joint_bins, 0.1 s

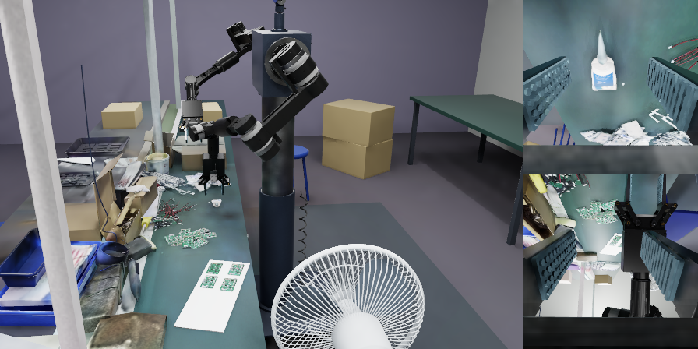R joints -28 13 -102 135 53 86, 400 -180 304, -1 77 -64, -100 -1 0, 56. L joints 40 84 -71 118 -54 26, 322 -60 94, 0 -37 -93, 100 -4 2, 64. Torso joints 404. Base. Camera 373 1841 865, -13 -93 -34, -99 14 0

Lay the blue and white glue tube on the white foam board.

128 128 128 128 128 128 176 132 141 146 125 134 135 200 128 128 128 128
